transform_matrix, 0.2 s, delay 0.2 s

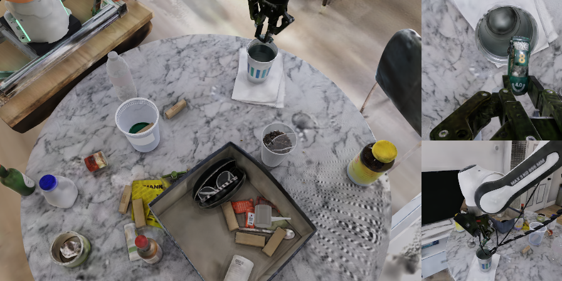R 583 336 213, -1 -19 -98, 100 -5 0, 27. Camera 914 -271 897, -29 34 -89, 76 65 0
matrix: 0.045 0.999 -0.006 0.583 0.980 -0.046 -0.194 0.336 -0.194 0.002 -0.981 0.213; gripper: 0.027

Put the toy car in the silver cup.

matrix: 0.025 1.000 -0.003 0.576 0.967 -0.025 -0.255 0.348 -0.255 0.003 -0.967 0.216; gripper: 0.000
